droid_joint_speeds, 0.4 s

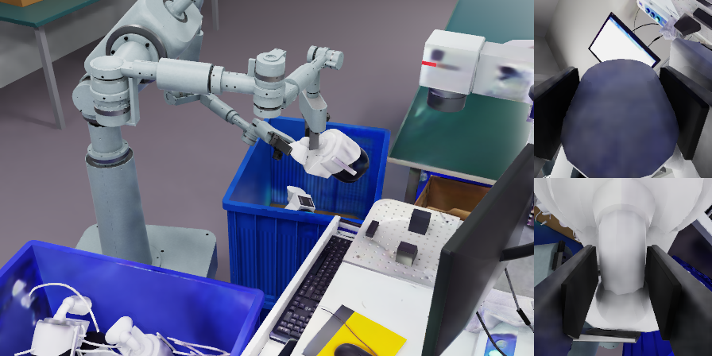R joints 42 88 1 -70 87 84 48, 483 -24 715, 2 10 -99, 35 -93 -9, 35. L joints -123 -90 130 -93 61 -25 90, 436 -43 677, 49 -86 14, 73 32 -60, 58. Camera 515 -1621 1666, -9 82 -56, 99 11 0

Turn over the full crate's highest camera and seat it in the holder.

[0.01, 0.00, 0.01, 0.00, 0.01, 0.01, 0.00, 0.28, 0.00, 0.00, 0.00, 0.00, 0.00, 0.00, 0.01, 0.66]
